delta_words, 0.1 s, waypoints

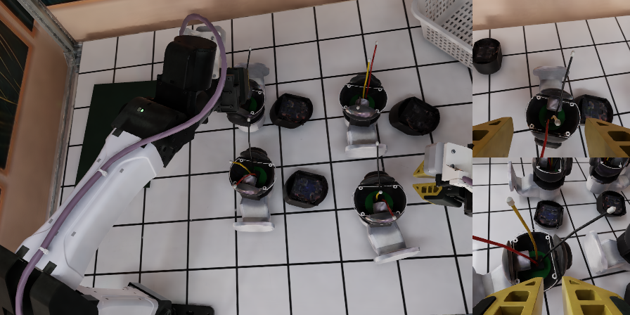R 148 704 232, -80 55 24, 20 -13 97, 12. L -159 653 426, 13 68 72, 99 -3 -15, 49. Camera 877, -19 91 38, 98 20 0

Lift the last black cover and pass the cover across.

R left 30 up 50 away 10 tipnear 1 ccw 4 tipleft 3 open 17 L left 40 away 50 tipaway 1 cw 3 open 8
